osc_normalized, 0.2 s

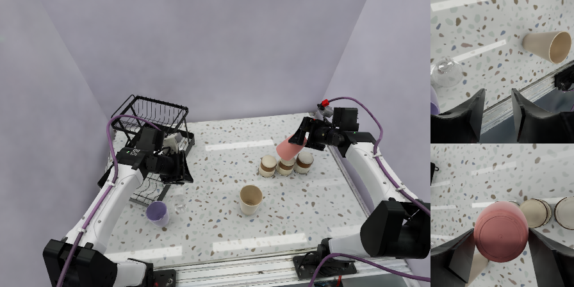R 386 -290 233, 74 29 -61, -1 -90 -43, 66. L 270 143 224, 32 -50 -80, -20 -86 46, 34. Camera -108 56 873, 63 -3 -78, -9 -100 -3

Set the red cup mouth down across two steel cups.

[0.016, -0.057, -0.015, -0.125, 0.001, 0.004, 0.41, -0.045, 0.092, -0.039, 0.133, -0.023, -0.019, 0.23]
